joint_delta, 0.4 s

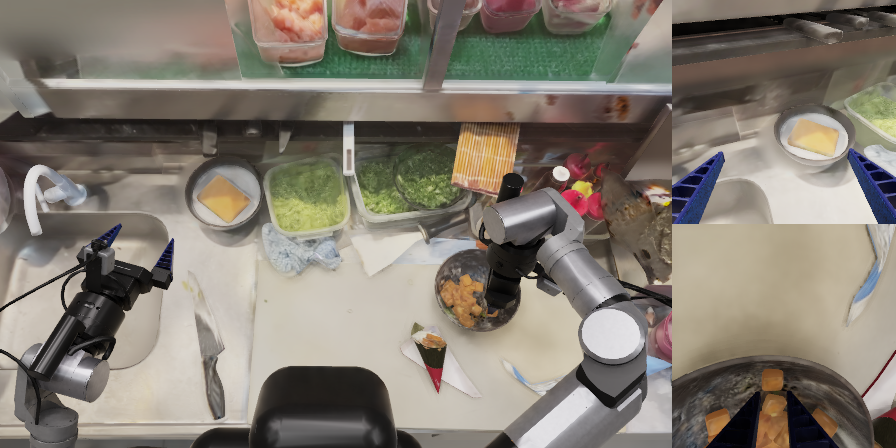R joints 82 -145 -81 -79 -113 86 39, 350 -355 75, -29 -9 -95, -92 30 25, 23. L joints 8 41 29 -136 59 48 93, 442 317 217, 94 -26 -22, -27 -96 -2, 103. Camera 35 -32 1211, 40 -1 -92, 0 -100 1

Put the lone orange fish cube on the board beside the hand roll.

R508496503501503490499499
